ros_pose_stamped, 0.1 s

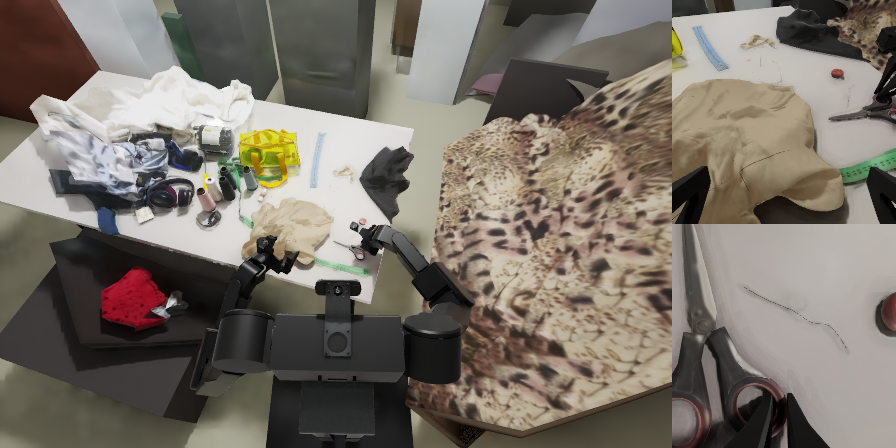R 494 -93 14, 33 28 -90, 86 -48 17, 9. L 409 196 133, 77 -53 -35, -56 -83 0, 98. Camera -186 -15 1215, 54 3 -84, 3 -100 -2
right_pose: {position: {x: 0.4939, y: -0.0927, z: 0.0143}, orientation: {x: -0.830, y: -0.511, z: -0.220, w: 0.034}}
right_gripper: {position: 0.0089}
left_pose: {position: {x: 0.4088, y: 0.1956, z: 0.1333}, orientation: {x: 0.785, y: -0.242, z: 0.545, w: 0.169}}
left_gripper: {position: 0.0983}

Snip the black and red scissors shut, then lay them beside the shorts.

right_pose: {position: {x: 0.4949, y: -0.0941, z: 0.0168}, orientation: {x: -0.832, y: -0.510, z: -0.216, w: 0.035}}
right_gripper: {position: 0.0234}
left_pose: {position: {x: 0.4089, y: 0.1954, z: 0.1331}, orientation: {x: 0.785, y: -0.242, z: 0.545, w: 0.169}}
left_gripper: {position: 0.0999}
